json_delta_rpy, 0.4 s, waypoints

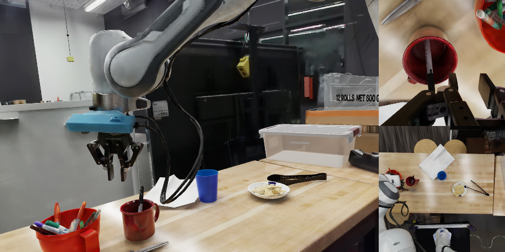R 568 290 170, 17 -4 -99, 72 69 9, 30. Camera -32 532 350, 77 -63 -11, -64 -77 -7

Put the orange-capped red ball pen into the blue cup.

{"arm": {"position": {"x": 63.0, "y": 68.3, "z": -16.4}, "rotation": {"roll": -6.6, "pitch": 1.7, "yaw": 0.7}}}
